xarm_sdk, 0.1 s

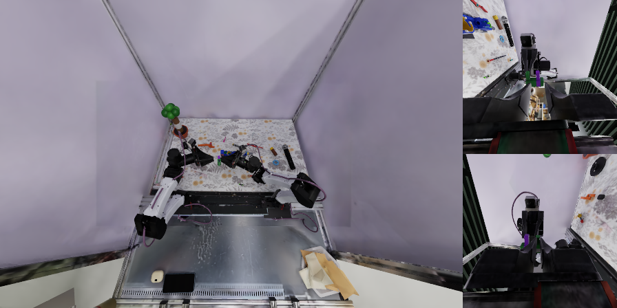R 196 52 270, 45 89 11, 7 8 -99, 9. L 184 112 300, 37 -93 -3, -5 -6 100, 31. Camera -175 -4 972, 50 0 -87, 1 -100 0
right.set_servo_cartesian([196.1, 51.8, 270.3, -83.9, -1.3, -27.0])
right.set_gripper_position(88)
left.set_servo_cartesian([183.9, 112.2, 300.3, 91.9, -4.1, 21.6])
left.set_gripper_position(302)

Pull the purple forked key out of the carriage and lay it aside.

right.set_gripper_position(0)
left.set_servo_cartesian([193.3, 102.0, 301.5, 92.1, -3.6, 24.4])
left.set_gripper_position(169)
